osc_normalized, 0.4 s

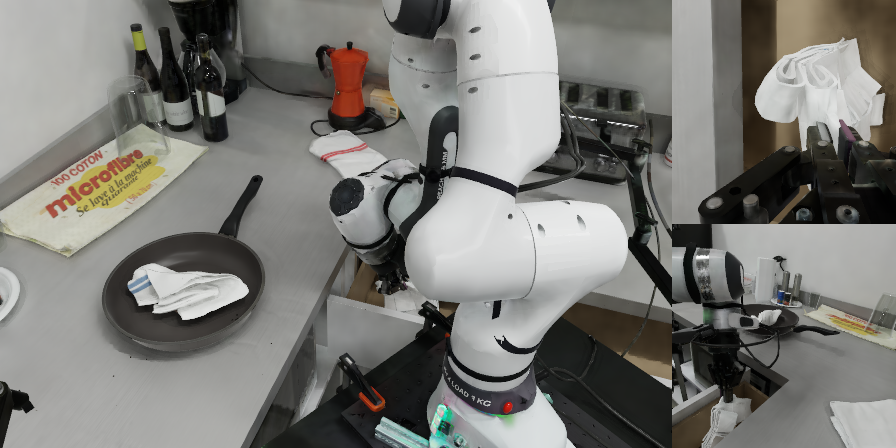R 342 -198 208, -2 -47 -88, -47 78 -41, 9. Camera -261 488 1088, 60 -50 -62, -64 -77 0

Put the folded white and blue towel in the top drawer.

[0.062, -0.103, -0.218, -0.004, -0.007, -0.002, 1.00]
